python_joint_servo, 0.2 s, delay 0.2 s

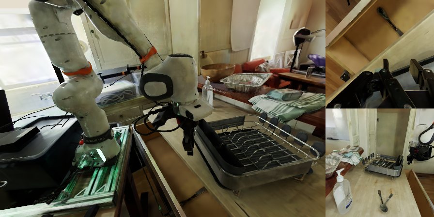R joints -3 -4 -20 -154 -3 156 2, 396 -164 137, 5 -3 -100, 39 92 0, 38. Camera 286 -556 514, 5 90 -43, 99 -10 -11
arm.servo_j([-0.058, -0.062, -0.347, -2.695, -0.060, 2.721, 0.040])
arm.gripper.move(0.038)

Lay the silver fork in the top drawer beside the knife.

arm.servo_j([-0.114, -0.134, -0.248, -2.661, -0.321, 2.664, 0.670])
arm.gripper.move(0.039)
